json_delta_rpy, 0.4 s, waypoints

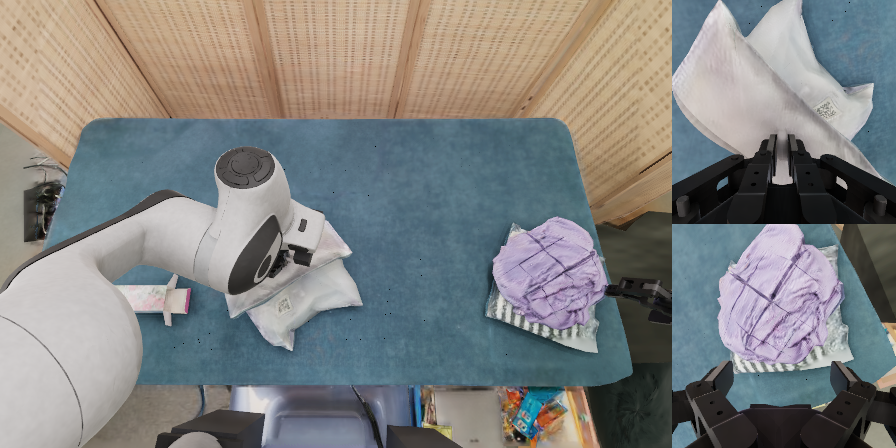R 365 -521 230, 22 14 -97, -37 -90 -22, 85. L 414 109 166, -6 -1 -100, -99 16 6, 10. Camera 225 -13 873, 36 3 -93, 8 -100 0

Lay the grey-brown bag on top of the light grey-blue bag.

{"right": {"position": {"x": -0.1, "y": 0.0, "z": 0.0}, "rotation": {"roll": -0.2, "pitch": 0.4, "yaw": 0.1}}, "left": {"position": {"x": -43.5, "y": -34.9, "z": -33.3}, "rotation": {"roll": 2.6, "pitch": -6.2, "yaw": -0.1}, "grip": 0.00}}
